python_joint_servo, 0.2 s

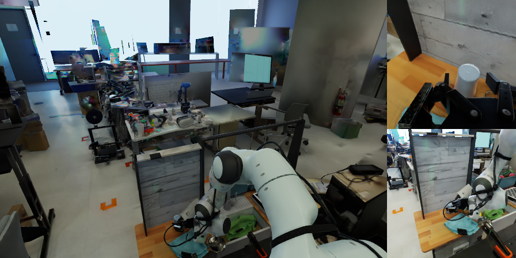R joints -6 70 10 -94 141 138 1, 666 131 52, 72 48 -50, 56 -83 0, 68. Camera -129 317 997, 85 -30 -43, -33 -94 0
arm.servo_j([-0.109, 1.219, 0.178, -1.648, 2.468, 2.417, 0.026])
arm.gripper.move(0.068)

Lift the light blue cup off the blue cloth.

arm.servo_j([-0.101, 1.238, 0.177, -1.619, 2.460, 2.430, 0.047])
